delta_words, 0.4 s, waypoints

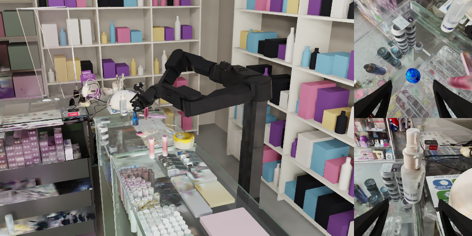R -279 670 2105, -92 31 -25, -26 0 96, 73. L -220 639 1904, -61 74 29, 43 1 90, 60. Camera 742, 0 34 94, 100 0 0

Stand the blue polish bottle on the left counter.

R right 0 tipaway 0 close 1 L left 26 down 72 away 12 tipright 1 open 2
